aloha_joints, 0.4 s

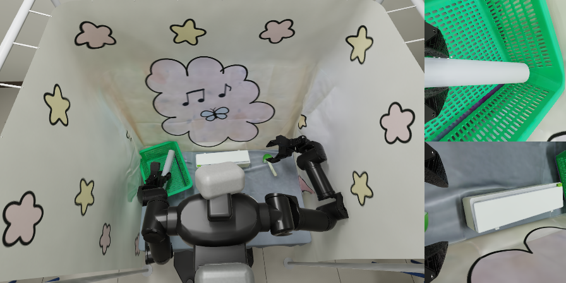R joints 0 -61 -1 -107 -7 18 74, 417 -322 193, 19 55 -81, 98 -17 12, 74. L joints 20 3 14 -127 -21 58 -42, 372 296 41, 62 -19 -76, -24 -97 4, 39. Camera -134 39 1447, 45 -3 -89, -4 -100 1
[0.348, 0.044, 0.237, -2.217, -0.367, 1.019, -0.733, 0.43, -0.001, -1.059, -0.019, -1.870, -0.123, 0.313, 1.296, 0.80]

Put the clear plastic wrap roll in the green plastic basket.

[0.360, 0.110, 0.221, -2.189, -0.232, 1.025, -0.631, 0.62, -0.001, -1.059, -0.019, -1.870, -0.123, 0.313, 1.296, 0.80]
